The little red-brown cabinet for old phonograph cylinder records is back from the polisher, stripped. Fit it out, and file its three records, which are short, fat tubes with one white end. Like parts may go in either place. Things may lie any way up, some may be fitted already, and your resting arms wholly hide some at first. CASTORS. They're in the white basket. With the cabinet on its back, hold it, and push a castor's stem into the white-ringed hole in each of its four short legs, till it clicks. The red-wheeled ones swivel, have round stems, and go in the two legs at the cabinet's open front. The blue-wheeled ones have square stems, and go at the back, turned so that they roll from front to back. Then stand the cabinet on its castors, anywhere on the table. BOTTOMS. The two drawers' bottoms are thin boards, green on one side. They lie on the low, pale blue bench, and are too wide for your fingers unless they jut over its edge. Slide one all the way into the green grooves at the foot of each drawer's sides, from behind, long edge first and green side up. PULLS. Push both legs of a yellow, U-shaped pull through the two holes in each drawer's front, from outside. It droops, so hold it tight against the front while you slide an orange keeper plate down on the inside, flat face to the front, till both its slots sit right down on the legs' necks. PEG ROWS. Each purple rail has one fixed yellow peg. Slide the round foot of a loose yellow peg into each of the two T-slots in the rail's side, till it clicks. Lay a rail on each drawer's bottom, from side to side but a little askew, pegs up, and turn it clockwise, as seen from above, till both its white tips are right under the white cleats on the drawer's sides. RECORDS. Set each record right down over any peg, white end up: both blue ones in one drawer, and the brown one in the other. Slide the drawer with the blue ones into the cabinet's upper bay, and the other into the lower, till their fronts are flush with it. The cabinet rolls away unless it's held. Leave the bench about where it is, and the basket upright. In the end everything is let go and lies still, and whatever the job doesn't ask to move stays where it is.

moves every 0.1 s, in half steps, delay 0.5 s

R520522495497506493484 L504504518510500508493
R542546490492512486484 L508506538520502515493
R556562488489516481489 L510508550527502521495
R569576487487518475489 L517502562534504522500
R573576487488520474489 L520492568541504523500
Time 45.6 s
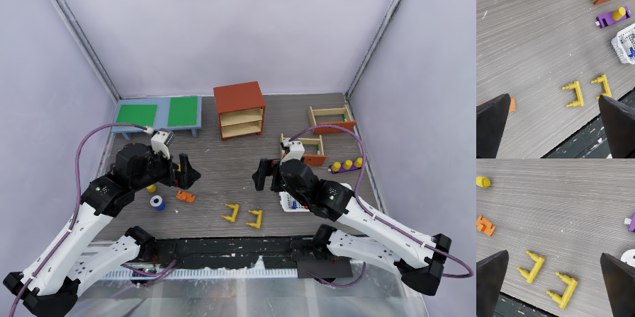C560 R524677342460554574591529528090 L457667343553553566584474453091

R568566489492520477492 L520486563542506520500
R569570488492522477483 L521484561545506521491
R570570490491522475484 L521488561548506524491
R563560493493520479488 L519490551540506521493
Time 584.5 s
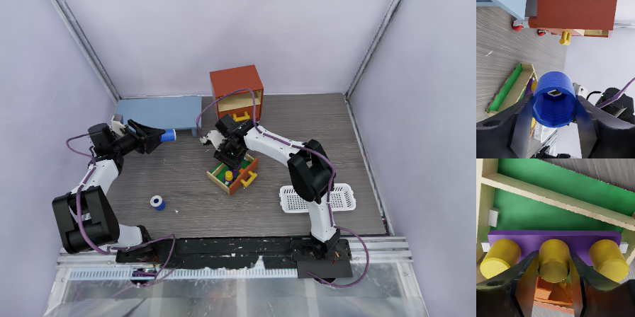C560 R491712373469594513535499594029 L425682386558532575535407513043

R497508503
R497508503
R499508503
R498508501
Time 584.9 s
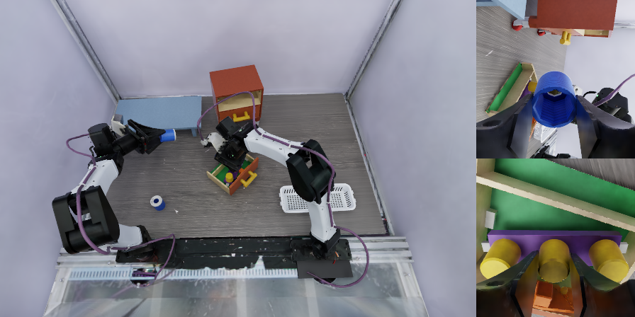C560 R491715373469594512535499594029 L425682386558532575535407513043

R500508500
R500506500
hold
hold
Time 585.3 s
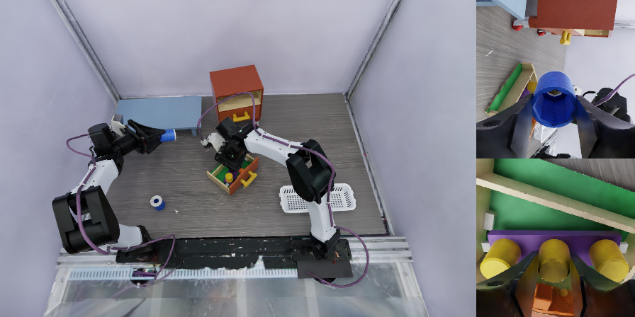C560 R491716373469594513535499594029 L425682386558532575535407513043

hold
hold
R499502503
R497504503
R497506503
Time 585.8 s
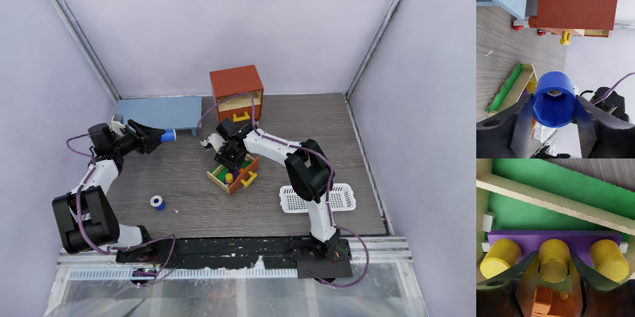C560 R491717373469594512535499594029 L425682386558532575535407513043

R495506504
R495506504
R495508504
R499512503
R502516499
R503514497
R503510497
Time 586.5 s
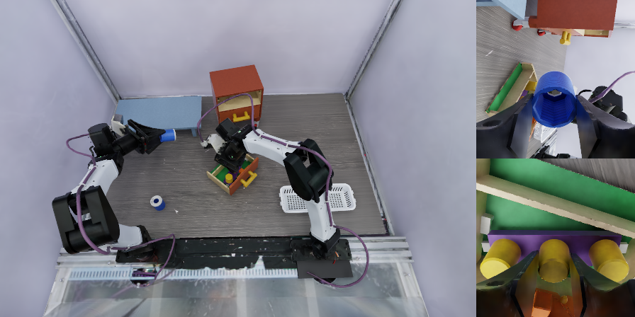C560 R491718373470595512535499594029 L425682386558532575535407513043

R504506498
R504504498
R504504498
R504504498
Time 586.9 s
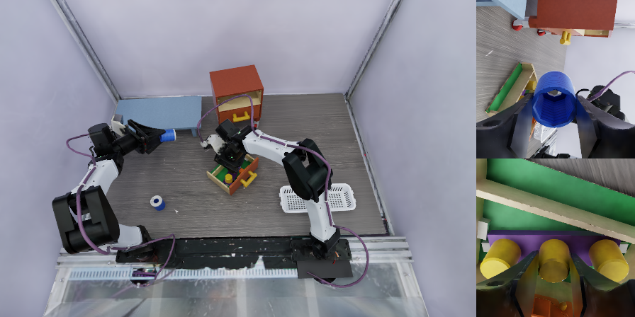C560 R490720374469594513535499594029 L425682386558532575535407513043

R504504498
R503504497
R504504498
R504504498
R503504497
R504504498
R504504498
R504504498
R502504499497508499490
R503504501497518499490
R502504504497524499490
R502504504497530499490
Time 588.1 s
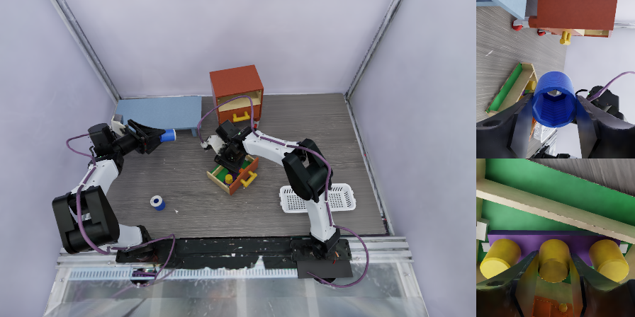C560 R490720374469594513535498594029 L425682386558532575535407513043

R504504500497530499490
R505506498497530497490
R509506496497530497490
R512506492494530496490
R514506492494530496490
R514506492494532496490
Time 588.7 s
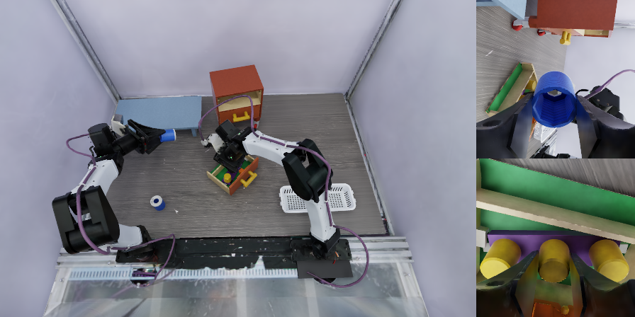C560 R490720375469594516542498591029 L425682386558532575535407513043

R514506492494534496490
R514506492494534496490
R515506489493530494490
R514506487493528494490
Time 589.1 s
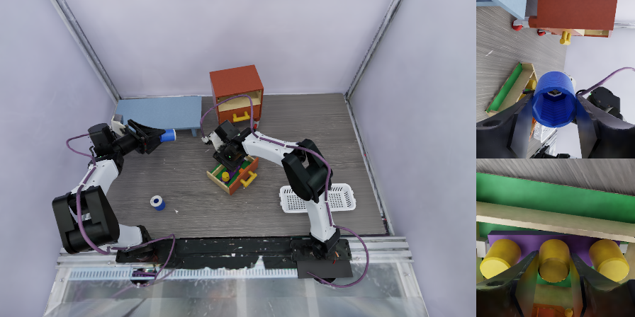C560 R490720375470593520551498586029 L425682386558532575535407513043

R513506485493522494490
R513506485493518494490
R514506487493514494490
R513506485493512494490
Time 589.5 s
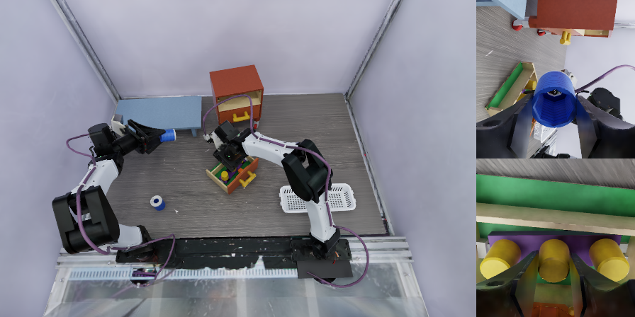C560 R490720376472593523559498580029 L425682386558532575535407513043

R512506488493510494490
R511506486493508494490
R512506488494506496490
R510506489494504496490
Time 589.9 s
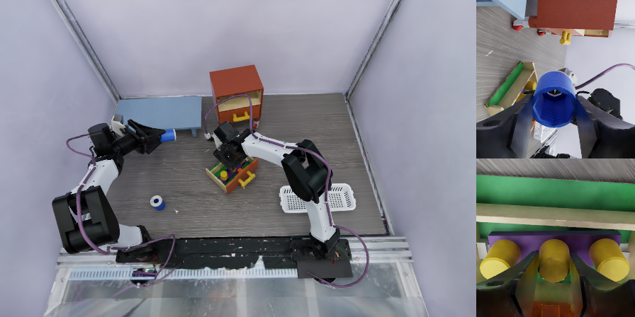C560 R490720376473593525564498577029 L425682386558532575535407513043

R510506489494502496490
R510506489496500495490
R508506490496500495490
R508506490496500495490
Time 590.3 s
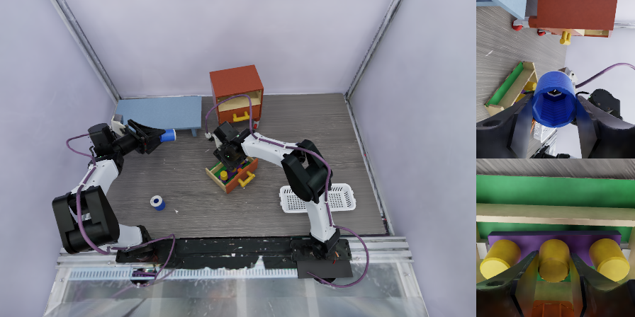C560 R491720375474593525567498575029 L425682386558532575535407513043

R508506490
R507504492
R506504493
R506504493
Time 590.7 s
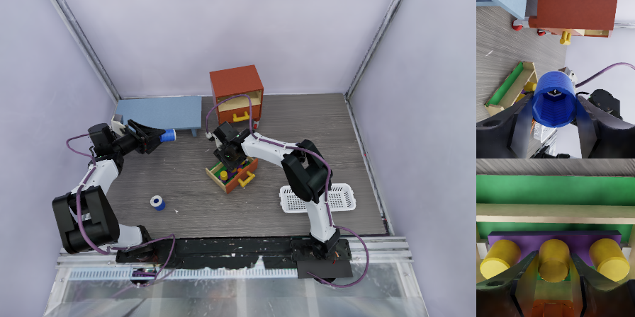C560 R491720375475593525568498574029 L425682386558532575535407513043

R506504493
R506504493
R506504493
R506504493
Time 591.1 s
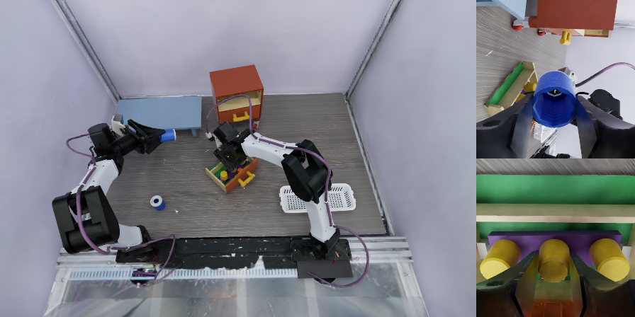C560 R491720375475593525568498573029 L425682386558532575535407513043

R506504493
R506504493
R506504493
R506504493
R504504498500506500490
R501502502502516504490
R501504502502520504490
R501504502502522505490
R498504505502516505490
R497504508502512505490
R495504509502508504490
R493504510502508504490
R493504510502508504490
R493504510502508504490
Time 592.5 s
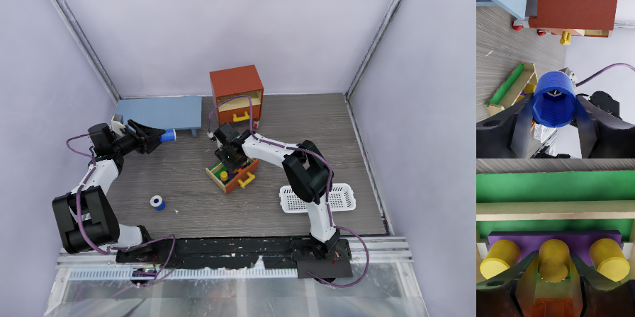C560 R492720374476594526573499569029 L425682386558532575535407513043

R493504510502508504490
R493504510502508504490
R493504510502508504490
R493504510502508504490
R493504510502508504490
R493504510502508504490
R493504510502508504490
R501506502501504502490 L506498499501500497490
R506508495498502501490 L512494501504500494490
R505506498498502501514 L517490503506502493490
R504506498498504501513 L521490504508502494490
R504506498498502501512 L524496500507502492490
R484492518508502507500 L524504496506502493490
R476486529511500510500 L524508494503502492490
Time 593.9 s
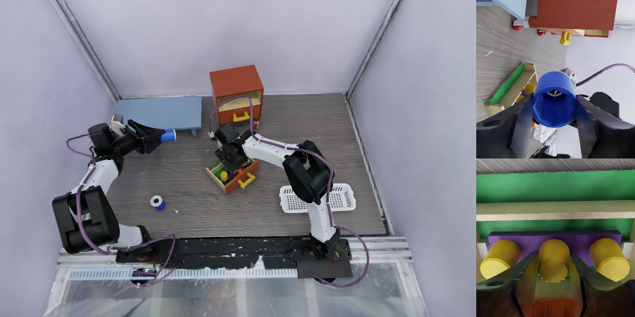C560 R492720374477593527574499568029 L425682386558532575534407513043

R476486529511500510500 L522506495503502492490
R478488525509500511500 L523506496503502492490
R480488524509500509500 L523506496503502492490
R479478522508500507500 L523510496503502492490
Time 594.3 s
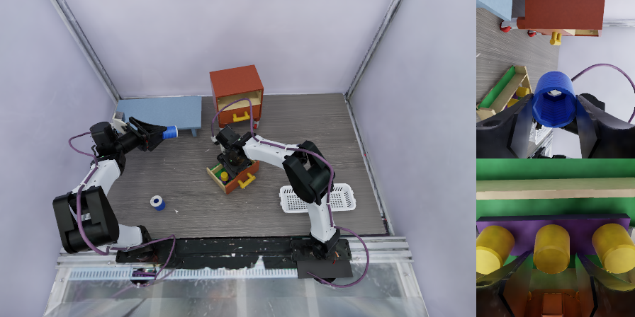C560 R496722370482596522574499567041 L428679387560527575532406509043

R480466524508500507500 L522510495503502492490
R483456521505500506500 L522512495503502492490
R485448520504500505500 L522510495503502492490
R482442523507498506500 L523510496504502494490
